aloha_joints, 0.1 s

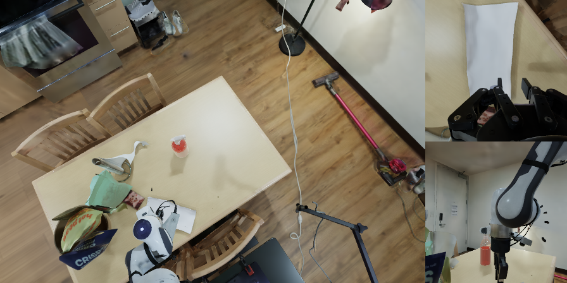R joints 35 34 -19 -121 22 154 -44, 559 145 125, 3 1 -100, -67 74 -1, 40. Camera 444 -93 1406, 24 -16 -96, -55 -83 0
[0.609, 0.602, -0.327, -2.116, 0.387, 2.685, -0.773, 0.45]

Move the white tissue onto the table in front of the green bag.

[0.618, 0.573, -0.338, -2.145, 0.355, 2.657, -0.758, 0.46]
